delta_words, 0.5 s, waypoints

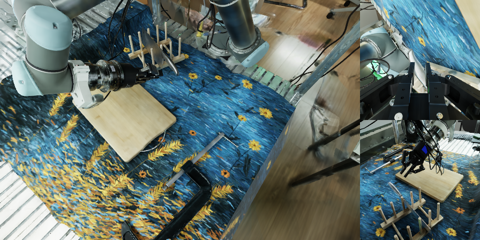R -62 544 488, 69 51 51, -65 75 14, 20. Camera 655, 3 87 49, 100 -3 0

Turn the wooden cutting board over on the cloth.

R left 7 down 57 near 117 cw 19 tipleft 39 close 1
